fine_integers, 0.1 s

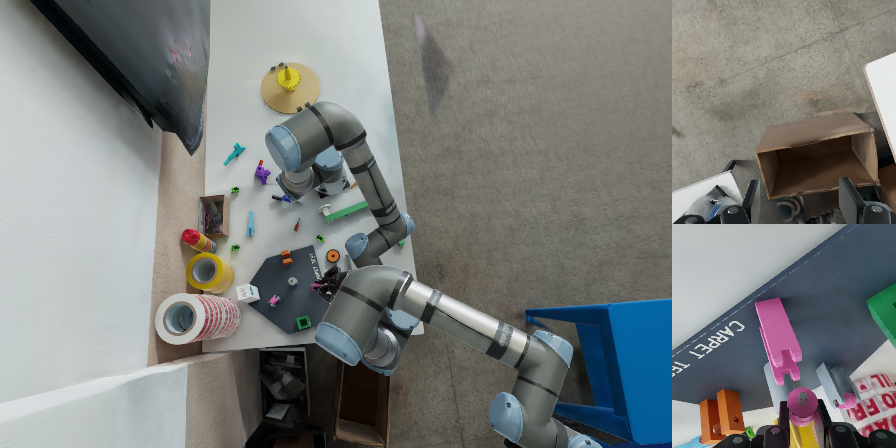R 225 100 112, 67 -29 -68, 60 75 27, 21. L -87 644 388, 1 -2 -100, 65 76 0, 58. Camera 219 244 1429, -11 -24 -96, -91 42 0
22527,9961,11161,8893,21450,-126,2097,-8734,64354,38764,10818,29317,-163,5763

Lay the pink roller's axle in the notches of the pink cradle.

22524,9938,10860,8872,21439,-154,36,-9123,64270,38974,10747,29431,-64,5761
